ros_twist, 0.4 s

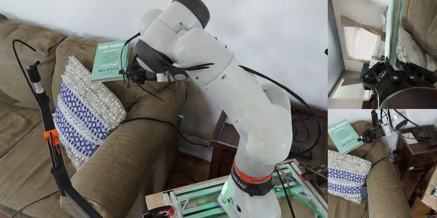R 622 291 236, 38 91 -15, 23 -25 -94, 26. Camera -428 389 925, 73 -20 -65, -26 -96 0

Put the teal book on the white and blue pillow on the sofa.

twist: {linear: {x: 0.021, y: 0.041, z: -0.071}, angular: {x: -0.01, y: -0.01, z: 0.01}}
gripper: {position: 0.000}
